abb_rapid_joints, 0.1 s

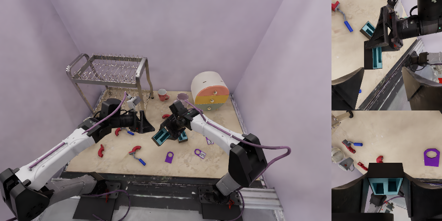R joints 36 94 73 -42 -9 78, 278 -22 144, 27 40 -88, -56 -68 -48, 61. L joints -28 67 58 -23 30 -25, 246 59 252, 41 -79 -46, -52 -61 60, 77. Camera -91 -47 801, 63 4 -78, 4 -100 -1
T_ROB_R: MoveAbsJ [36.3,93.7,73.1,-41.9,-9.4,77.8], vmax, fine, tool0;
T_ROB_R: g_MoveTo 61.5;
T_ROB_L: MoveAbsJ [-28.2,66.6,58.4,-22.9,30.3,-25.5], vmax, fine, tool0;
T_ROB_L: g_MoveTo 77.2;

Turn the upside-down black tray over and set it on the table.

T_ROB_R: MoveAbsJ [42.7,106.5,83.7,-55.7,-2.4,86.4], vmax, fine, tool0;
T_ROB_R: g_MoveTo 50.4;
T_ROB_L: MoveAbsJ [-27.2,62.5,60.7,-36.7,19.2,-13.8], vmax, fine, tool0;
T_ROB_L: g_MoveTo 77.0;
